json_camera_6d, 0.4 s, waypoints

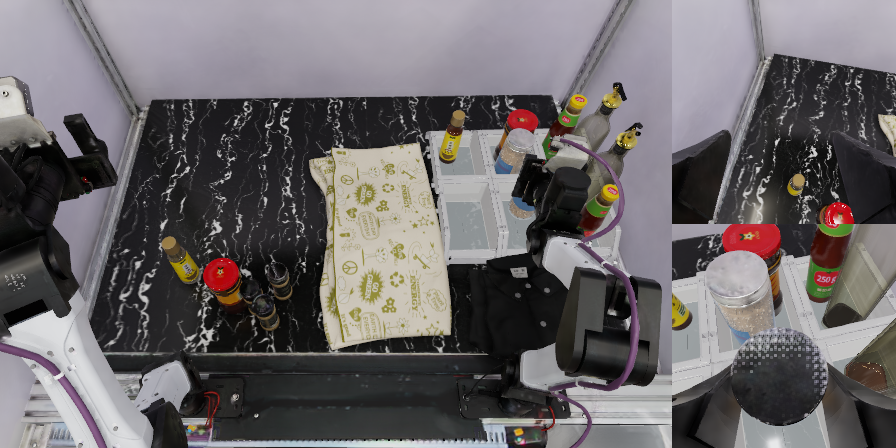R 420 -99 990, 22 -67 71, 97 18 -13, 59. L -361 -97 637, -20 -72 66, 98 -20 8, 86. Camera 953, -2 -51 -86
{"right": {"position": [0.420, -0.099, 0.990], "rotation": [0.036, -0.718, -0.696, 0.975, 0.179, -0.133], "gripper": 0.059}, "left": {"position": [-0.361, -0.097, 0.637], "rotation": [-0.070, -0.666, -0.742, 0.977, -0.196, 0.084], "gripper": 0.086}}

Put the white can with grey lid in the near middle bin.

{"right": {"position": [0.424, -0.097, 1.003], "rotation": [0.035, -0.720, -0.693, 0.975, 0.178, -0.136], "gripper": 0.018}, "left": {"position": [-0.361, -0.098, 0.637], "rotation": [-0.069, -0.667, -0.742, 0.977, -0.195, 0.084], "gripper": 0.086}}
